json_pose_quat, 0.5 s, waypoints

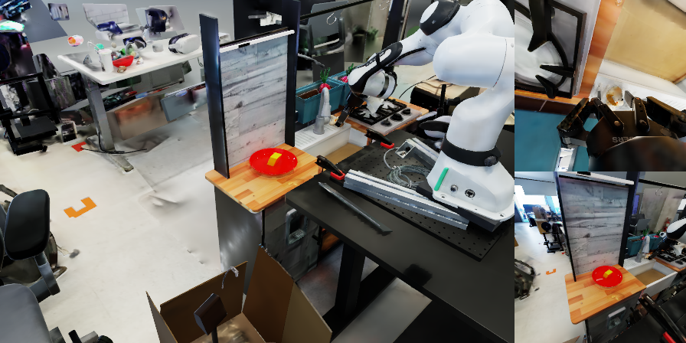R 656 -334 18, 37 15 -92, -37 93 0, 58. Camera -324 948 832, 64 -52 -57, -64 -77 0
{"arm": {"position": [0.656, -0.334, 0.018], "rotation": [0.200, -0.186, 0.961, 0.041], "gripper": 0.058}}

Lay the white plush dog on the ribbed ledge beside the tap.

{"arm": {"position": [0.639, -0.340, 0.060], "rotation": [0.201, -0.187, 0.961, 0.038], "gripper": 0.057}}
